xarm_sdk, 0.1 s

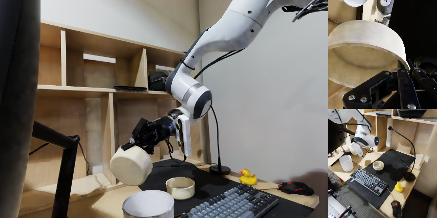R 563 292 247, -5 94 -34, -32 31 90, 6. Camera 111 450 331, 84 -54 5, -54 -84 -5
arm.set_servo_cartesian([563.3, 292.4, 247.0, 111.0, 16.5, -171.0])
arm.set_gripper_position(58)

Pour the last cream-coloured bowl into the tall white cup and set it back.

arm.set_servo_cartesian([582.4, 288.5, 222.0, 126.2, 25.4, -162.9])
arm.set_gripper_position(0)
